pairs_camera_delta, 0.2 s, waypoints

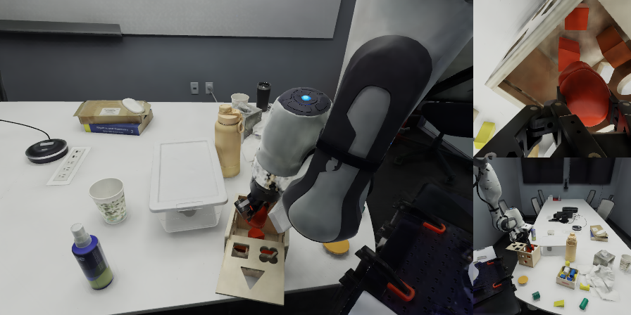R 47 132 626, -13 62 78, -83 35 -42, 41. Camera 611, 4 -81 -58

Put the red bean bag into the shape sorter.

position x=-3 y=+25 z=+27 rotation rx=+0.7 ry=+0.2 rz=+0.3 grip=-40
